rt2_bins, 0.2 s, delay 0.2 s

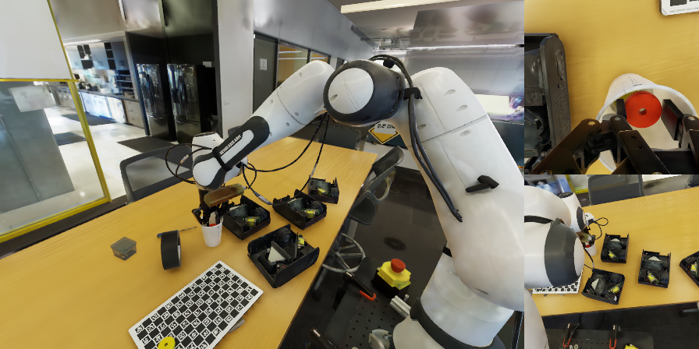R 667 98 88, -4 1 -100, 9 100 1, 36. Camera 117 462 603, 59 -68 -42, -74 -67 4

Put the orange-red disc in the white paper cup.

0 128 128 127 127 129 128 255
